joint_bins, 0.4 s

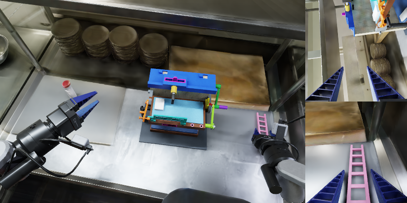R joints -64 -80 90 -107 7 38 23, 527 -342 16, 86 -1 -50, 0 -100 1, 59. L joints 43 74 39 -128 -2 -19 105, 402 295 285, 81 -58 -8, -1 12 -99, 53. Camera 95 54 851, 50 10 -86, 19 -98 0

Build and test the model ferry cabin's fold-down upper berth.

128 129 128 130 129 128 128 48 128 128 128 128 128 128 128 133
